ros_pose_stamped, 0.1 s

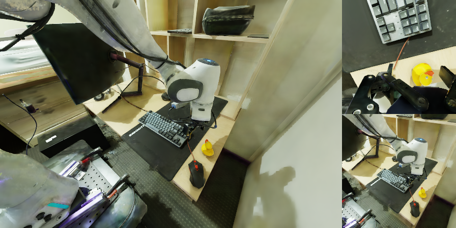R 531 -303 112, 2 -1 -100, 94 -35 2, 88. Camera 162 -418 552, 62 45 -65, 58 -81 -1
pose: {position: {x: 0.5307, y: -0.3032, z: 0.1120}, orientation: {x: 0.822, y: 0.569, z: 0.006, w: 0.010}}
gripper: {position: 0.0876}

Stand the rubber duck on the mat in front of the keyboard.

pose: {position: {x: 0.5456, y: -0.3310, z: 0.1073}, orientation: {x: 0.887, y: 0.461, z: 0.001, w: 0.000}}
